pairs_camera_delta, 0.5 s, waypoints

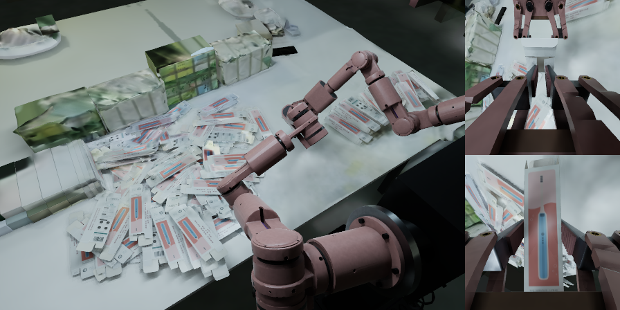R 244 -130 1194, -52 55 65, 64 76 -13, 48. L 214 -114 1091, 15 -1 99, 65 75 -9, 12. Camera 962, 0 -64 -77

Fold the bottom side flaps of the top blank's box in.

R: position x=+2 y=+1 z=+2 rotation rx=+0.3 ry=-0.2 rz=-0.4 grip=-11 | L: position x=+4 y=-2 z=+2 rotation rx=+0.0 ry=+0.1 rz=+0.6 grip=-2
